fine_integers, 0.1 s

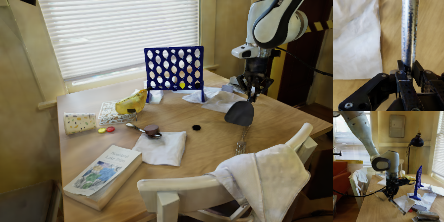R 493 -45 66, -1 1 -100, -98 -17 1, 19. Camera 161 717 451, 65 -59 -48, -70 -71 -7
49337,-4502,6559,24068,-20186,-296,1923

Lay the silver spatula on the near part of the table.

45893,-7505,7266,26299,-17083,6,5
